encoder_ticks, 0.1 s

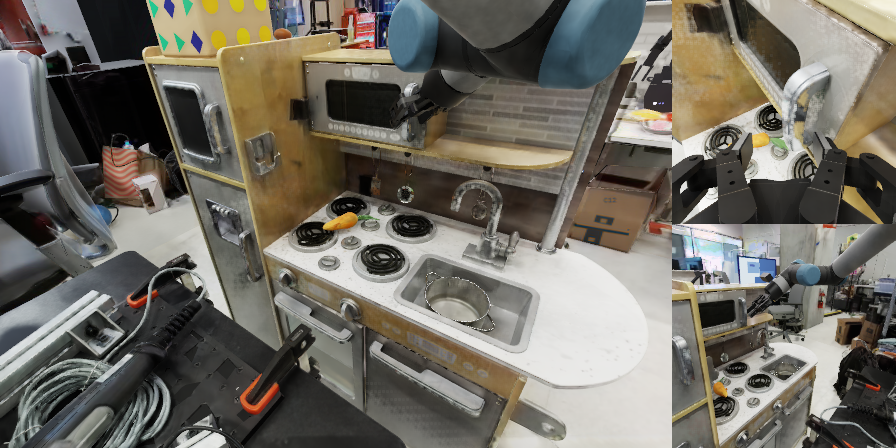R joints -207 -50 81 -122 -40 -89, 781 -30 387, 35 68 -64, 89 -45 0, 54. Camera 195 -331 571, 63 55 -54, 63 -78 -5
-303,1477,2971,664,1594,1032,54

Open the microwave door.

-296,1476,2975,655,1594,1040,54
